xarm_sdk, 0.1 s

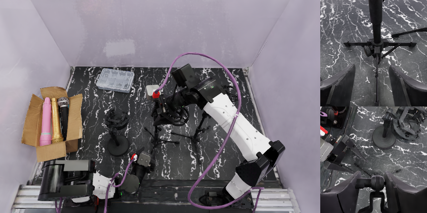R 238 24 297, -21 84 -50, 97 23 -2, 38. L 180 50 95, 94 -35 -5, -35 -93 -6, 53. Camera -82 4 899, 53 0 -85, 1 -100 1
right.set_servo_cartesian([237.6, 23.7, 296.7, -177.7, -59.9, 101.4])
right.set_gripper_position(372)
left.set_servo_cartesian([180.4, 49.9, 94.6, -132.6, -85.4, -67.9])
left.set_gripper_position(521)

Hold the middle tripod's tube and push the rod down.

right.set_servo_cartesian([226.3, 22.1, 297.5, -178.6, -61.9, 104.8])
right.set_gripper_position(0)
left.set_servo_cartesian([207.1, 27.8, 102.3, -148.5, -87.7, -53.6])
left.set_gripper_position(514)
